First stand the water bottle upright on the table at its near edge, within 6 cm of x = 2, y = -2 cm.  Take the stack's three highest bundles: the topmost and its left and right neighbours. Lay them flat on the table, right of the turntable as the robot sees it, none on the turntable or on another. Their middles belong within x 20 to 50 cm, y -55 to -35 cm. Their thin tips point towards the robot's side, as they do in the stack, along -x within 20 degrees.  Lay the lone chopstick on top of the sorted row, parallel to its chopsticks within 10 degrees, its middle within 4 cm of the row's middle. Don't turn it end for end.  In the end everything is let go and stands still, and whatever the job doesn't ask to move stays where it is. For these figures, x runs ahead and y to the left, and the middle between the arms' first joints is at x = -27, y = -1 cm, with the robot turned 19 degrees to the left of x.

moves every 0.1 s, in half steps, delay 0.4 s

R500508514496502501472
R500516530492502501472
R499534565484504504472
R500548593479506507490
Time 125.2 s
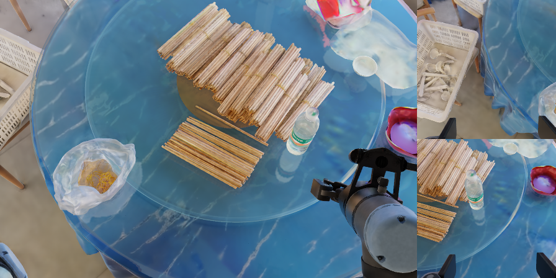C565 R569704318511586550598501479088 L344706359506587549598503482088

R499568630471508510481
R499582658465510511500
R498592676461512512500
R500600688459514512500
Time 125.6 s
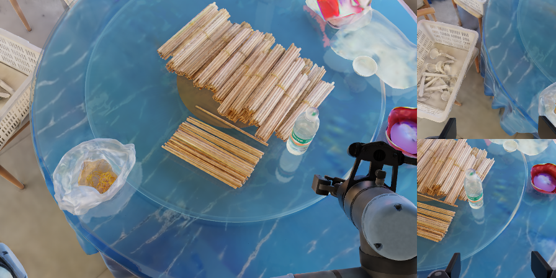C565 R569706323510588546597500477062 L344706359506587549598503482088

R498604692457514512500
R498606694455514513500
R499600684457512512500
R499596674459512512500
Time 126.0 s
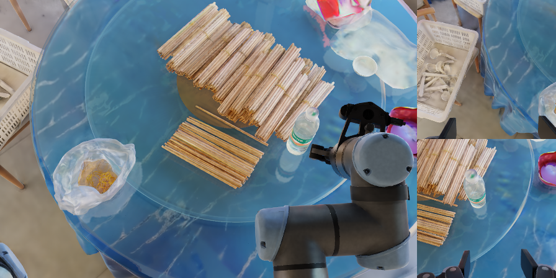C565 R569716342508594533596501473059 L344706359506587549598503482088

R500584650465510511500
R499572630471510508500
R501556601477508507500
R499542577482506505500
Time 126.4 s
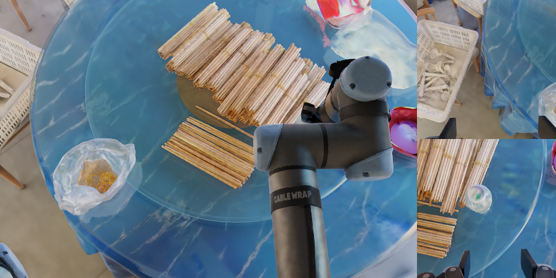C565 R568727362505598517595501468059 L344706359506587549598503482088

R499528551488504504500
R500518530492502503500
R500510516
R501506508
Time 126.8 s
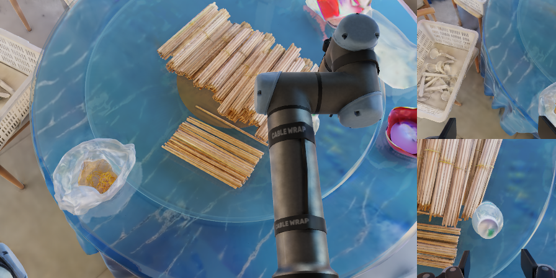C565 R568735379501600504594500465059 L344706359506587549598503482088

R501502504
hold
hold
hold
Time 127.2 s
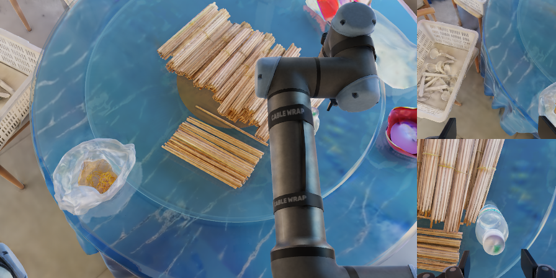C565 R568738383500600500593500463059 L344706359506587549598503482088

R500516498
R499532496
R499548494
R499558492
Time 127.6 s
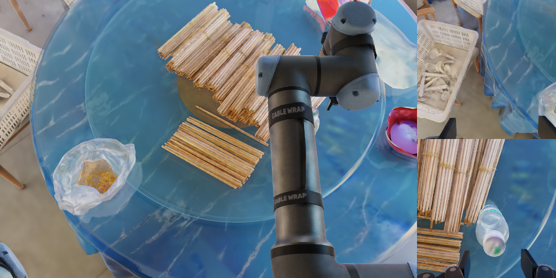C565 R569738384500600499593500463059 L344706359506587549598503482088

R499562492
R499564494
R497556496
R498550498
R498538498
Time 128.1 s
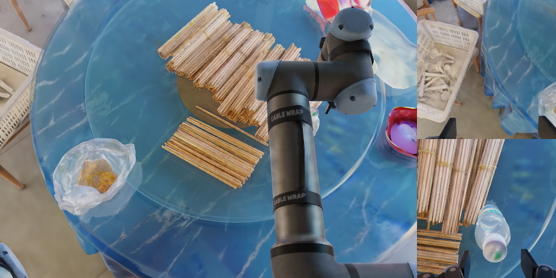C565 R568744383500600499593500463059 L344706359506587549598503482088

R498528498
R498518498
R498512498
R498506500
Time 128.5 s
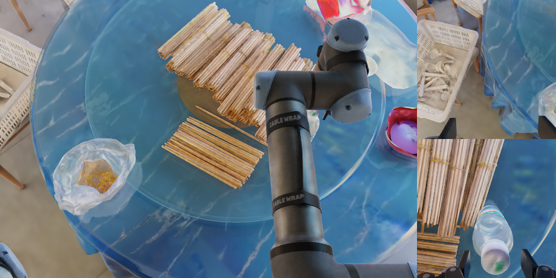C565 R568751383500600499593500463059 L344706359506587549598503482088

R498504500
R500502500502500500460
R500502500502500500460
R500500500500500500460
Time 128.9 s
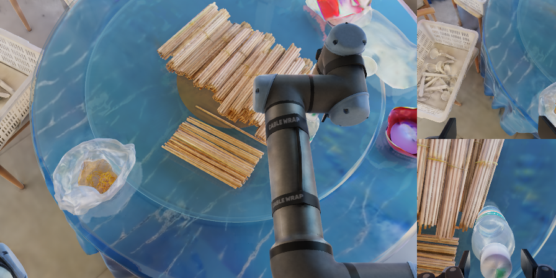C565 R568753383500600499593500463059 L344706359506587549598503482088

hold
R500496500500500500460
R500496500500500500465
R500496500500500500466
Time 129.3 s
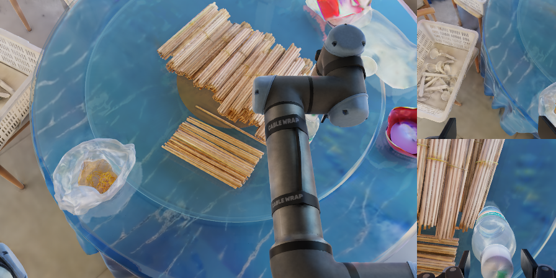C565 R568754383500600500593500463050 L344706359506587549598503482088

R500496500500500500466
hold
hold
hold
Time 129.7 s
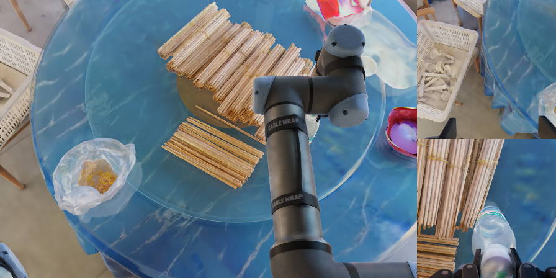C565 R568754383500600499593500463034 L344706359506587549598503482088

hold
R500484498
R499466496
R501440492
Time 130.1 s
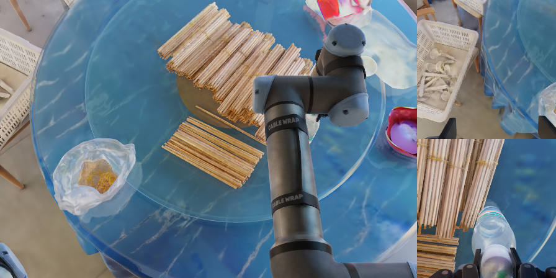C565 R568753383500600499593500463034 L344706359506587549598503482088

R501420490
R501422490
R501430492
R499452494
R499470496
R500484498
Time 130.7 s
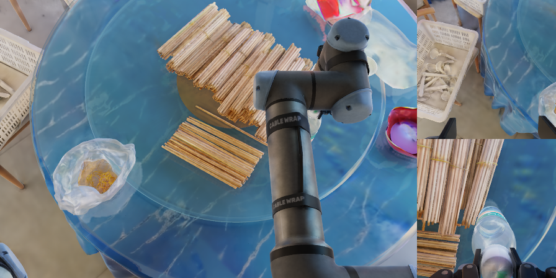C565 R568747382500600499593500463034 L344706359506587549598503482088

R500492498
hold
hold
hold
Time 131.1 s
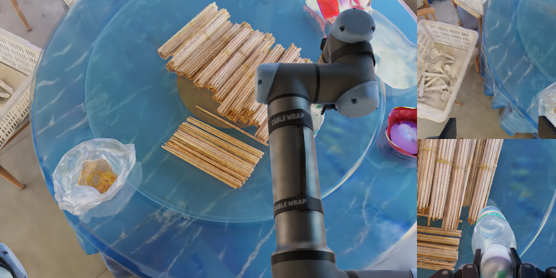C565 R568740381500600499593500463034 L344706359506587549598503482088

hold
hold
R486502490
R471500480
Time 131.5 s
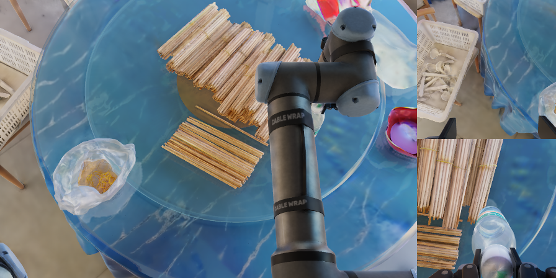C565 R568739381500600499593500463034 L344706359506587549598503482088

R439500454
R409500433
R377500405
R352502386
R338504372500502500490
R328508364500504500490
R325512358500508500490
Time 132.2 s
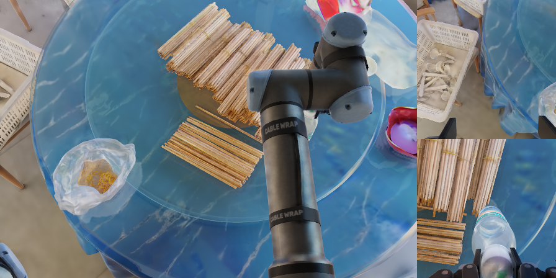C565 R560739375500600500593500463034 L344706359506587549598503482088

R323514354500510500490
R322518352500512500490
R322518352500512500490
R322520352500512500490
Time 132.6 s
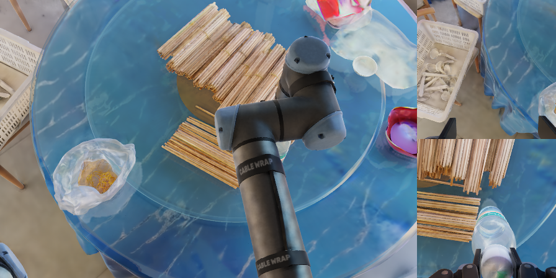C565 R540739360500600500593500462034 L344706359506587549598503482088

R322520352500510500490
R324522352500510500490
R324524352500512498490
R336538361500510498490
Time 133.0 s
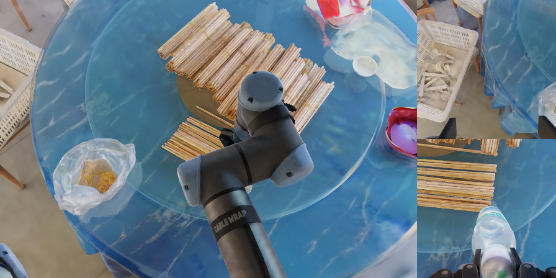C565 R521740344500600500591500458034 L344706359506587549598503482088

R345554369500510498490
R375572393500508500490
R400586414
R432582439
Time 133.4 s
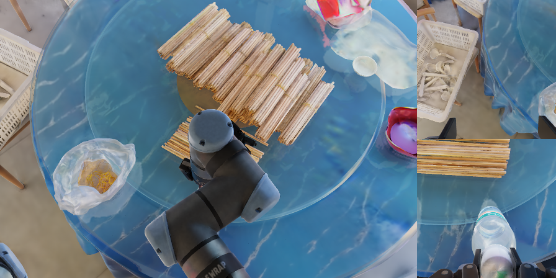C565 R496743325500600500589500454034 L344706359506587549598503482088

R455576458
R474560476
R486546486
R493532493
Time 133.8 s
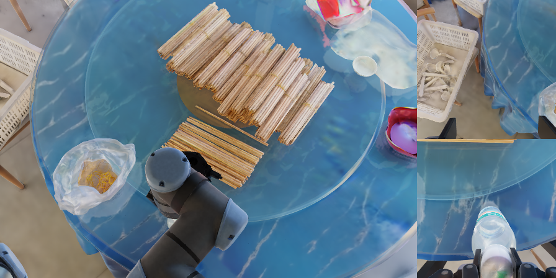C565 R481752312500600500587500451034 L344706359506587549598503482088

R497520496
R498512498
R500508498
R500506500
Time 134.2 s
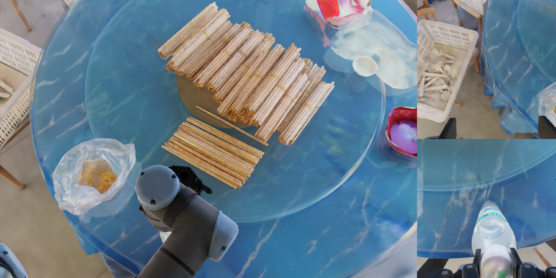C565 R478758310500600500587500451034 L344706359506587549598503482088

R500506500
R500504500
R500502500500500498524
R500500500500500500524
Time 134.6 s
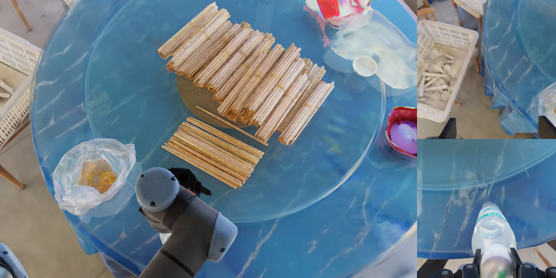C565 R478759309500600500587500451034 L344706359506587549598503482088

R500482500500500500524
R500464500500500500524
R508446515500500500523
R519434530500500500508
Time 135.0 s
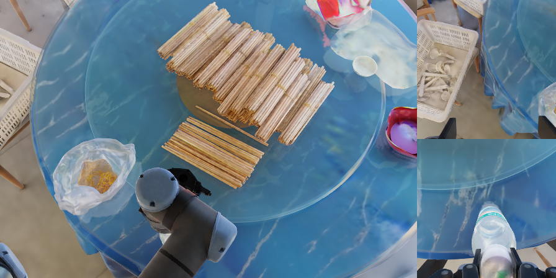C565 R478760309500600500587500451034 L344706359506587549598503482088

R540450565502502500483
R559470596504502499483
R580494632506504499483
R596510658506506499490
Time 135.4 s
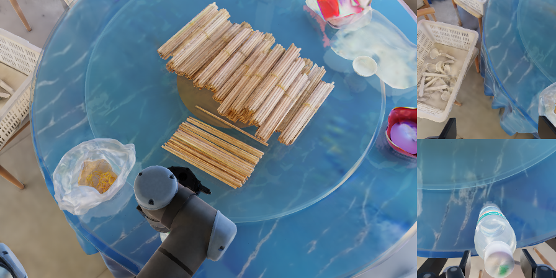C565 R478756310500600500587500451058 L344706359506587549598503482088

R607520674506506499491
R612526686506506499500
R617528691506506499500
R620530693508506499500
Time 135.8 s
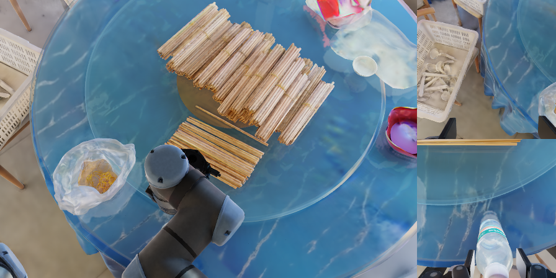C565 R484753320500600501587500450045 L344706359506587549598503482088

R620530695508506499500
R622532694508506499500
R622532694506506499500
R622532694506506499500
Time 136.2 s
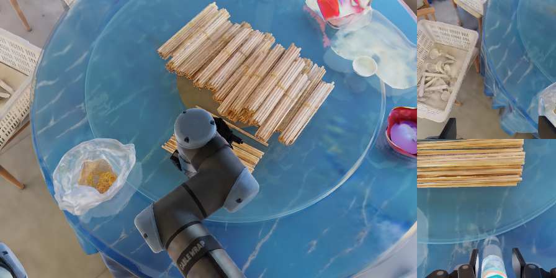C565 R497755341501600503585501448041 L344706359506587549598503482088

R622532694506506499500
R622532694506506499500
R622532694506506497500
R622532694506506497500
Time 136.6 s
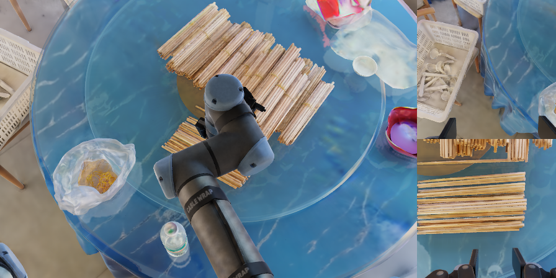C565 R511759365501600506584502446041 L344706359506587549598503482088

R621532692508506497500
R621532692506506499500
R614534681508508499500
R608534670508508499500
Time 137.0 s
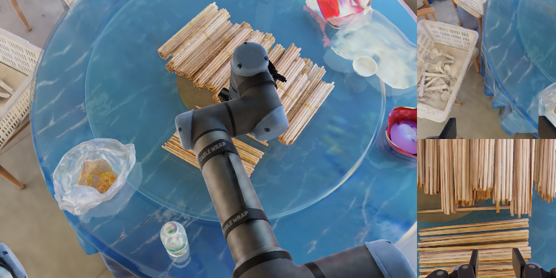C565 R527764391502600508582503443041 L344706359506587549598503482088

R592538644506506499500
R579540624
R558540590
R542538565
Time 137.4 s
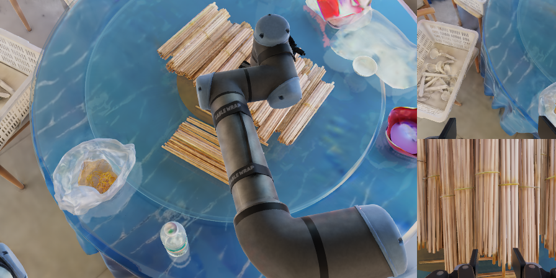C565 R539767411503599511581504442041 L344706359506587549598503482088

R526528539
R515518522
R508510511
R505504505
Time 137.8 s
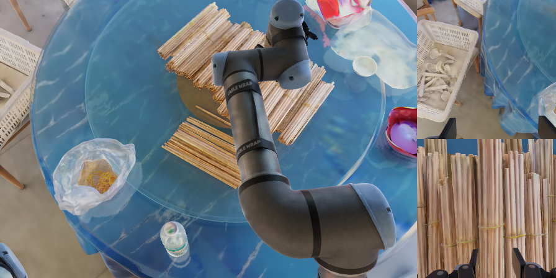C565 R549772428503599513580505440041 L344706359506587549598503482088

hold
hold
hold
hold
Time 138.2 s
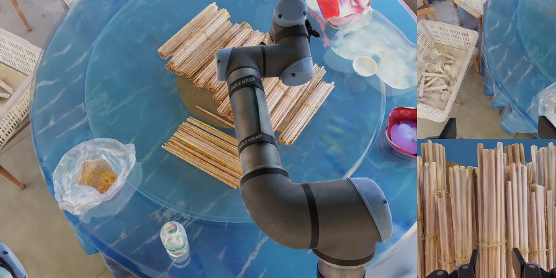C565 R551775431503599513580505440041 L344706359506587549598503482088

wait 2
R496510501
R494520501
R494530501
R496540503
R496540503
R498536502
R498528502
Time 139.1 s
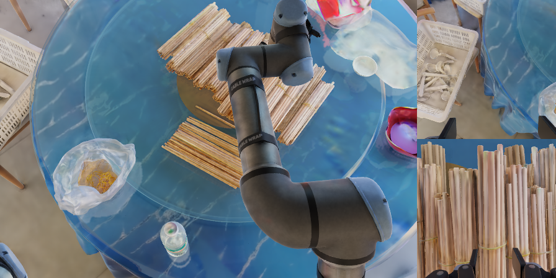C565 R551776431503599513580505440041 L344706359506587549598503482088

R498522500
R498514500
R498510500
R498508498
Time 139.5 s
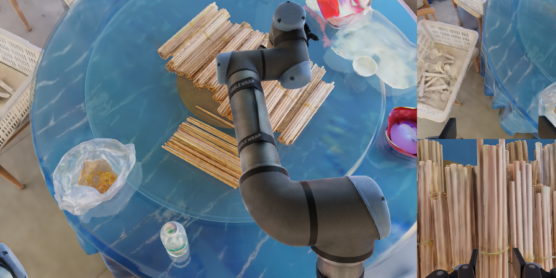C565 R551780431503599513580505440041 L344706359506587549598503482088

R498506498
R498504498
R498504498
R498502500500500500460
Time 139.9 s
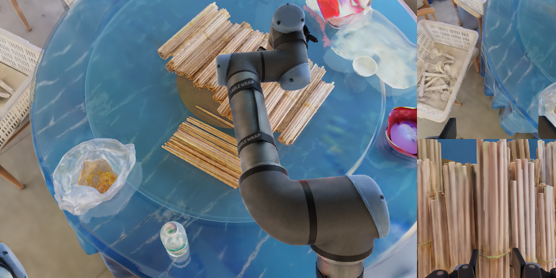C565 R551781432503599513580505440041 L344706359506587549598503482088

R500502500500500500460
R500500500500500500460
hold
R500498500500500500466
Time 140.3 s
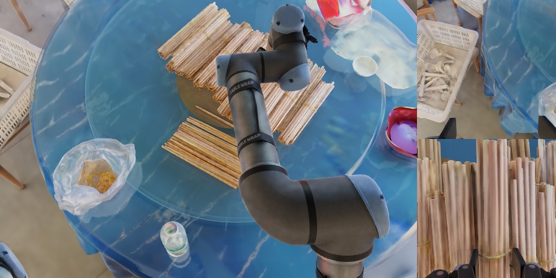C565 R551782432503599513580505440041 L344706359506587549598503482088

R500498500500500500466
R500498500500500500466
hold
hold
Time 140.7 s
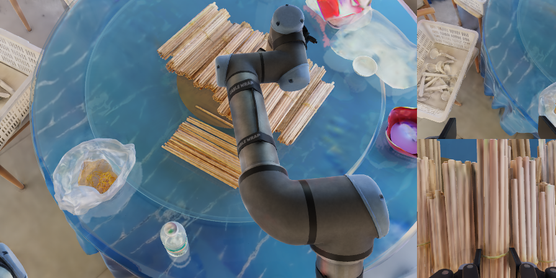C565 R551782432503599513580505440034 L344706359506587549598503482088

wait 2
R500496500
R500494500
R500486498
R500480498
R499460496
R497440494
R497436494
R497438494
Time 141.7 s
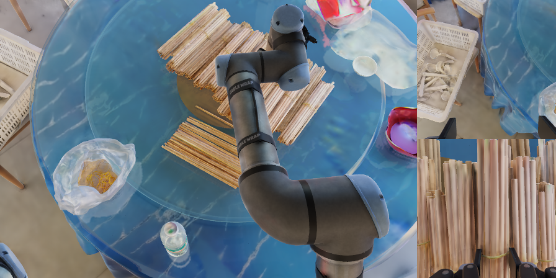C565 R551782431503599513580505440033 L344706359506587549598503482088

R499454496
R500468498
R500480500
R500488500
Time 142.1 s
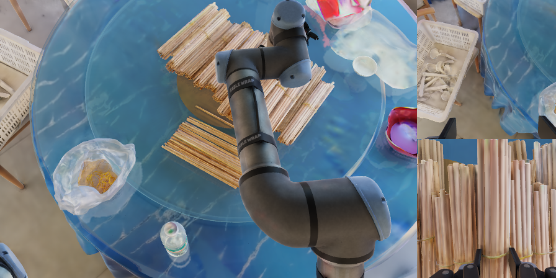C565 R550777431503599512580505440033 L344706359506587549598503482088

R500492500
R500494500
R500496500
hold
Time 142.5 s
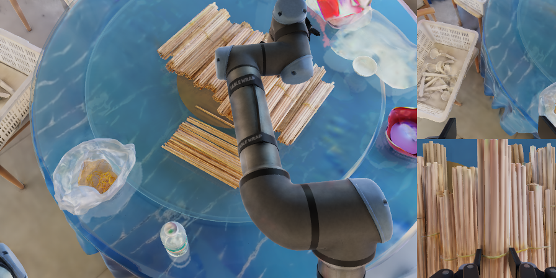C565 R550773430503599512580505440033 L344706359506587549598503482088

hold
hold
hold
hold
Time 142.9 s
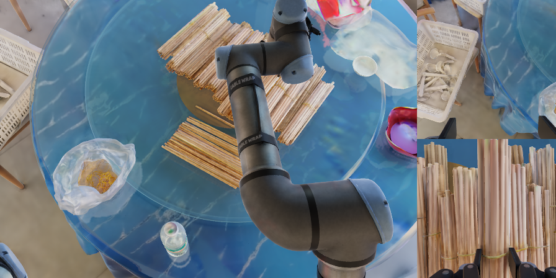C565 R550772430503599513580505440033 L344706359506587549598503482088

R510502488
R521502475498500500490
R542500445496500503490
R565500420494500503490
R589500388493500505490
R607502365493500505490
R621504347493500507490
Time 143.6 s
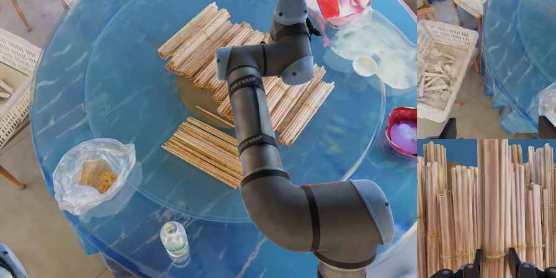C565 R551772429503599513580505440033 L344706359506587549598503482087

R630508337491500507490
R633514331491500507490
R634518328491500507490
R634524328493500505490
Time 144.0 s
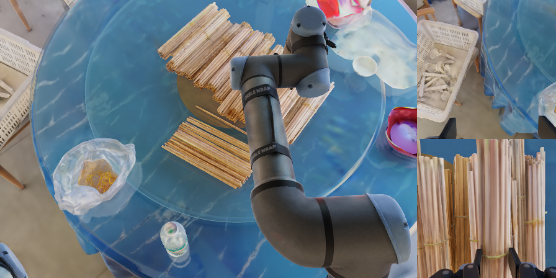C565 R562772415501600510580505440033 L344706359506587549598503482087

R634528328495500505490
R634534328
R632538329
R632544329
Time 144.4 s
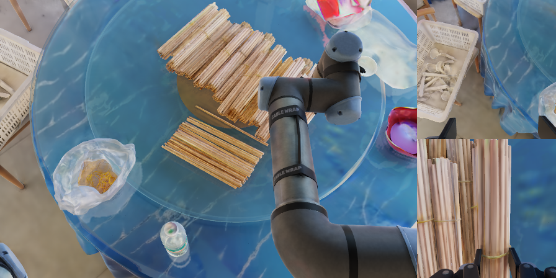C565 R577773397499600507580505440033 L344706359506587549598503482087

R633548331
R631554331
R631556331
R631558333
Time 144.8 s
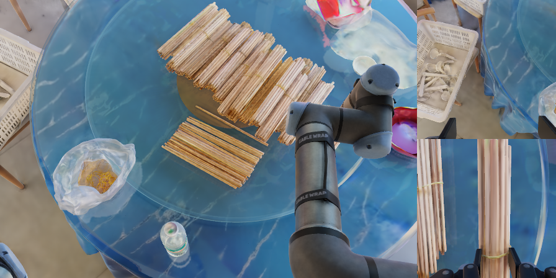C565 R595778374497600505579505440033 L344706359506587549598503482087

R631558333
R624560340
R617564349
R595574377
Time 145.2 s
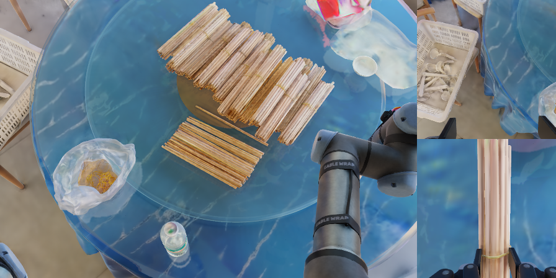C565 R611784354497600505579505440033 L344706359506587549598503482087

R574584402
R549582434
R530578457
R517562475
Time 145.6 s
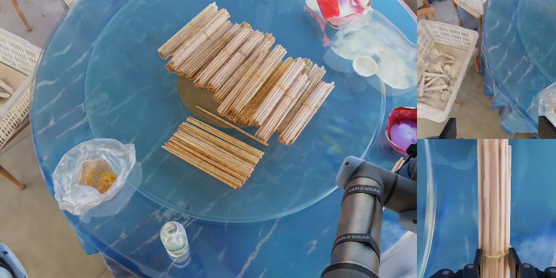C565 R624790337497600505579505439033 L344706359506587549598503482087

R508548487
R505532493
R501522496
R502514498
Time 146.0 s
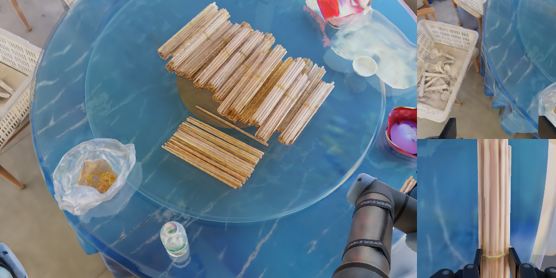C565 R631800327497600505579505440033 L344706359506587549598503482087

R502508498
R500506498
R500504500
hold
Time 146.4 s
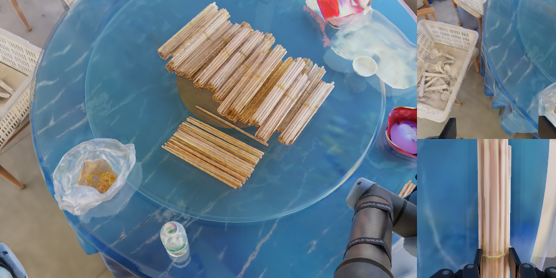C565 R632804327497600505579505440033 L344706359506587549598503482087

hold
hold
R500500500500500500514
R500498500500500500512
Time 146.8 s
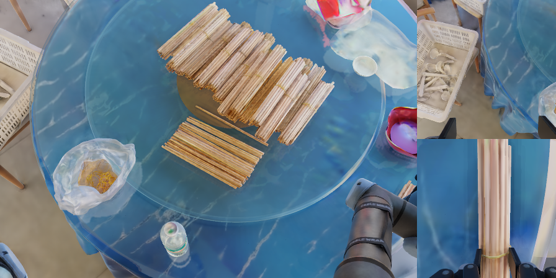C565 R632804327497600505579505440033 L344706359506587549598503482087

R502480500500500500512
R502464498500500500512
R495434507500500498512
R486410516
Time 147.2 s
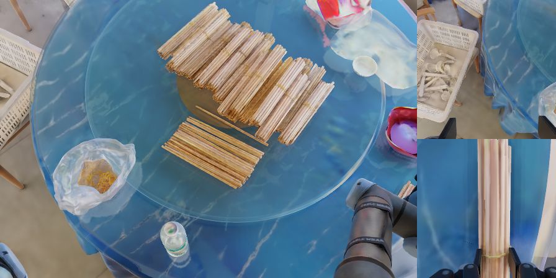C565 R632805327497600505579505439033 L344706359506587549598503482087

R458410547
R434416576501500496500
R405428611
R383436637503500493500
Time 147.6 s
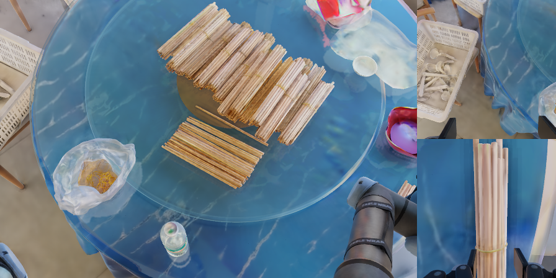C565 R632800327497600504579505439045 L344706359506587549598503482087

R367440653503500493500
R358444663503500493500
R355444665503500493500
R353448667501500494500
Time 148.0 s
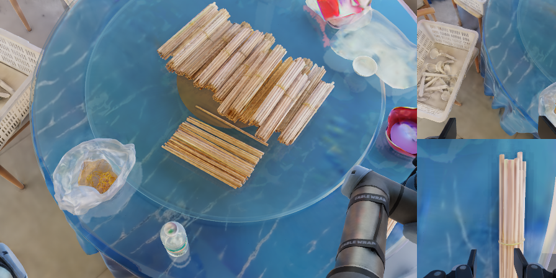C565 R625792335498600505579504439045 L344706359506587549598503482087

R351452668501500494500
R349454670501500494500
R349458670501500492500
R347460670501500492500
